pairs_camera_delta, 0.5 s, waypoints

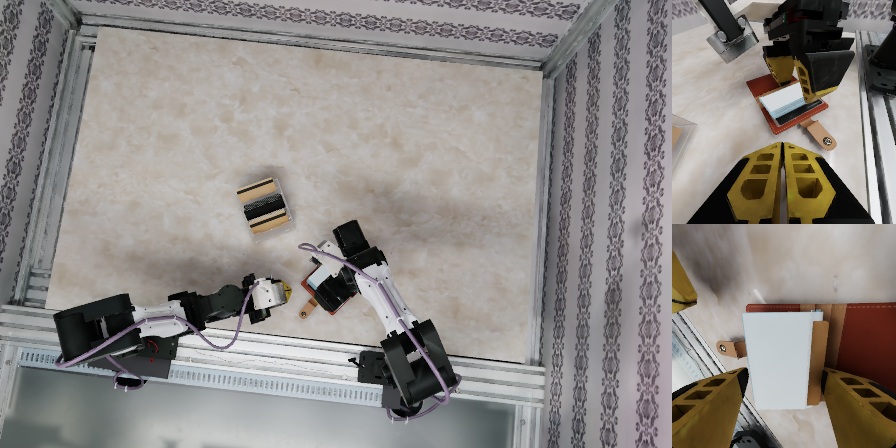R 0 144 1418, -35 30 89, 65 -60 46, 69. L -110 150 1399, 84 -15 52, 27 95 -17, 0. Camera 1451, 0 -18 -98

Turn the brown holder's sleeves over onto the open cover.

R: position x=+1 y=-1 z=+0 rotation rx=-2.4 ry=-2.5 rz=+0.5 grip=-3 | L: position x=+19 y=+0 z=+8 rotation rx=+0.0 ry=+0.1 rz=+0.2
